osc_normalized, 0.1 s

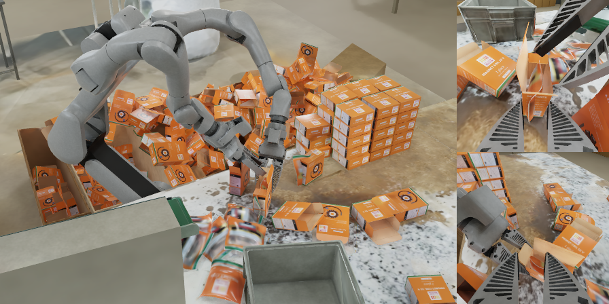R 483 14 158, 59 35 -73, 51 -86 0, 51. L 500 36 58, 6 -74 -67, -99 -14 7, 48. Camera 908 -1462 1270, -28 78 -56, 94 34 0

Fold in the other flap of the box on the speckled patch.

[-0.002, 0.036, -0.007, 0.000, 0.000, 0.000, 0.15, 0.000, 0.000, 0.000, 0.000, 0.000, 0.000, 0.22]
